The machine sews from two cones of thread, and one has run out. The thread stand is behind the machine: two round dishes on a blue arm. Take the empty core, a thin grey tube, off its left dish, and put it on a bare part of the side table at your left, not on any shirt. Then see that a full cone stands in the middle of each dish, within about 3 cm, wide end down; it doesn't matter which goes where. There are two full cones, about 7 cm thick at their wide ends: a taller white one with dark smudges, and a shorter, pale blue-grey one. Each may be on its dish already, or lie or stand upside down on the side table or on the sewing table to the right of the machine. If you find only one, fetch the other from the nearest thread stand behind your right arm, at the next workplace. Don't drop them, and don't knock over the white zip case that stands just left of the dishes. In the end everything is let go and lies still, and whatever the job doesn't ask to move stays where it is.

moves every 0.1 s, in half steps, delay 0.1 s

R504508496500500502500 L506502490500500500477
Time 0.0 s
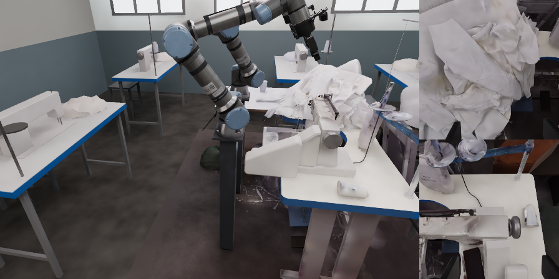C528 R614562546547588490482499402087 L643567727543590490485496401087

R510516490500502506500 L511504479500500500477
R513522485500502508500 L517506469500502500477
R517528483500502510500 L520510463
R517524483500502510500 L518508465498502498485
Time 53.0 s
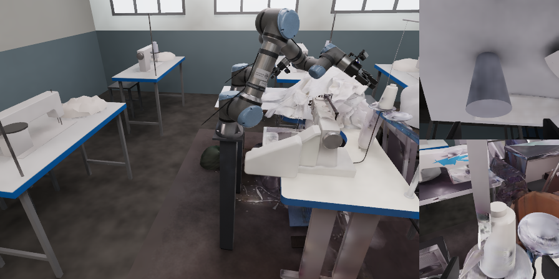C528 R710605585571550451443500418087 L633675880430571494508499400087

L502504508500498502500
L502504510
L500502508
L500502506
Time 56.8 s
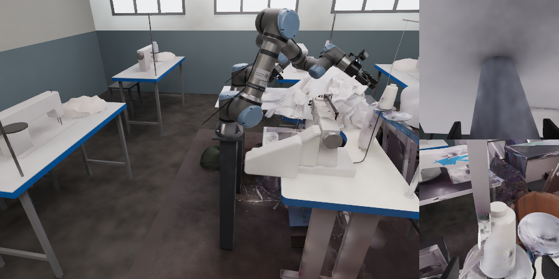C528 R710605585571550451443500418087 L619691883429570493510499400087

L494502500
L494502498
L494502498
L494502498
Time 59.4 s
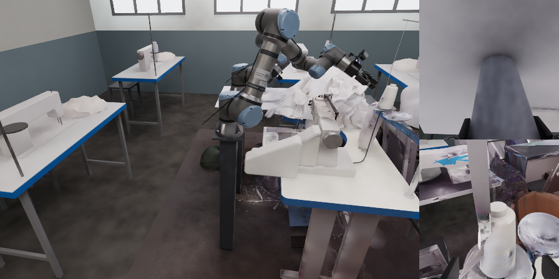C528 R710605585571550451443500418087 L617692883429570493509500400068

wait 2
R500496504 L500488500
R500492508502498502500 L500476500
R501488512504498504500 L500464500
R501482516506496504500 L500452502
R501482516506496504500 L502446502
R499482516506496504500 L504446496502500496490
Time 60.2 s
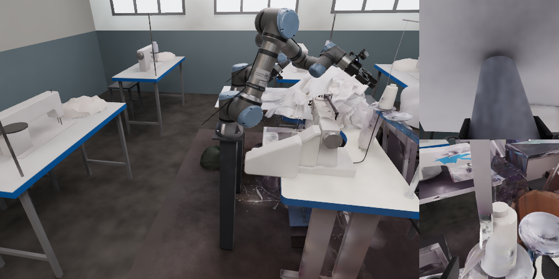C528 R710604586571552452444500417087 L617689882429570493509499400068

R499482516504496504500 L506448492502498494490
R499482516504496504500 L507448486502498492490
R499482516504496504500 L509450484502496492490
R499482516504496504500 L509450482502496492490
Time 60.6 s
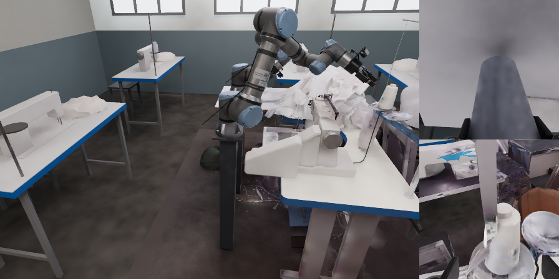C528 R710602587571554454445501416087 L618684881431572493510499400068

R499482516504496504500 L509450480502496492490
R499482516504496504500 L509450480502496492490
R499482516506496504500 L511452475502496490490
R497482516506496504500 L511454473502496490490
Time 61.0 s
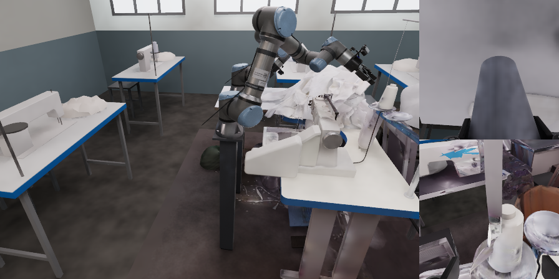C528 R710600589570556456447501415087 L619678879433574492511499401068

R497482516506496504500 L513456469503494488490
R497482516506496504500 L515458469503494488490
R497482518506496504500 L514458467503494486490
R497482518504498504500 L514458467503494486490
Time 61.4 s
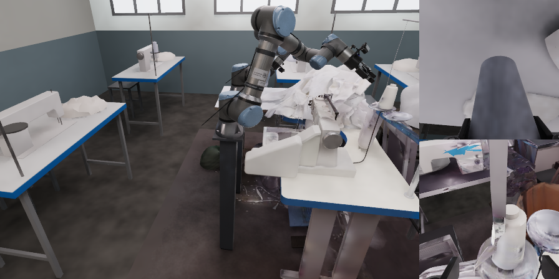C528 R710598591570558458448502415087 L620674876437577491513499401068

R497482518504498504500 L514458467501494486490
R499482518504498504500 L514460467501494488490
R497482518506496504500 L514462467501494488490
R497482518506496506500 L514464465501496488490
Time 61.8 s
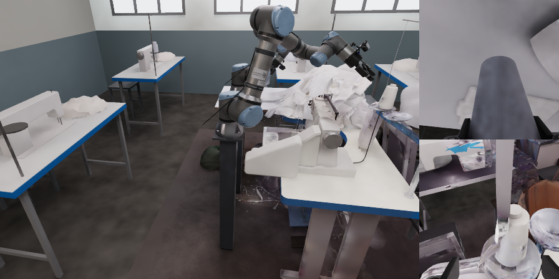C528 R709597593569560460449502414087 L622669872441580490516499401068

R497480518506496506500 L516464465503496486490
R497480520506496506500 L516464463503496486490
R497480520506496506500 L516464463503494486490
R497480520506496506500 L516464463503494486490
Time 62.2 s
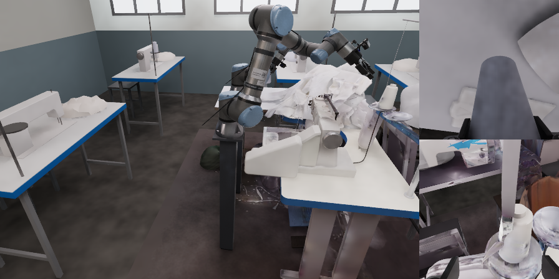C528 R709595595569562463450503414087 L623666867446583489518499402068

R495480520506496506500 L516464463501494486490
R495480520506496506500 L516466463501494486490
R495480520504496506500 L516466463501496486490
R495480520504496506500 L516468461503496486490
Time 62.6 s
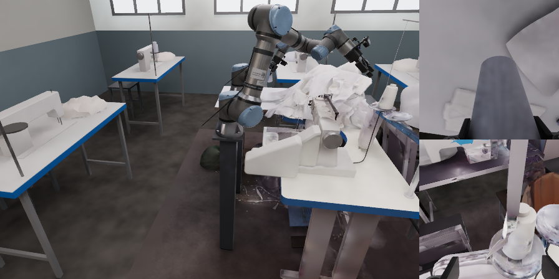C528 R708593597568565465451504413087 L625662863451586488520498402068

R495480520504496506500 L516468461503496486490
R495480520506496506500 L518468461503496486490
R495480520506496506500 L518468459503496486490
R495480520506496506500 L518470459501494486490
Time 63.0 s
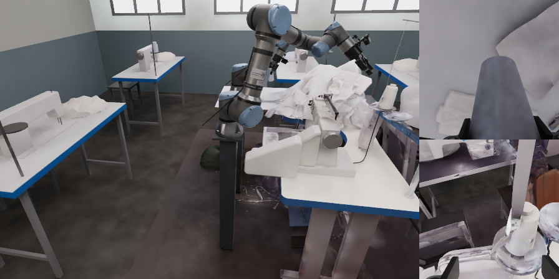C528 R708591599566567467452504412087 L627659858456589488521498402068

R495480520506496506500 L518470459501494486490
R495480520506496504500 L516470461501494486490
R495480520506496504500 L516470461503496486490
R495480522506496506500 L516470459503496486490
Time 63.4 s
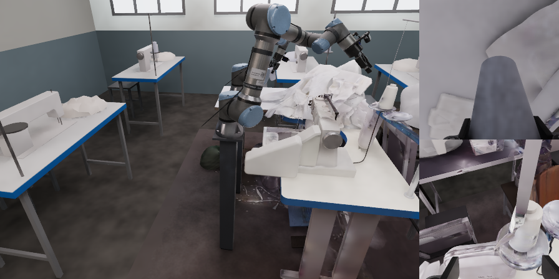C528 R707589601565570470454505412087 L629656854461591488523497403068

R495480522504496506500 L518472459503496486490
R495480522504496506500 L518472457503496486490
R495480522504496506500 L518472457501496486490
R495482522506496506500 L518472457501496484490
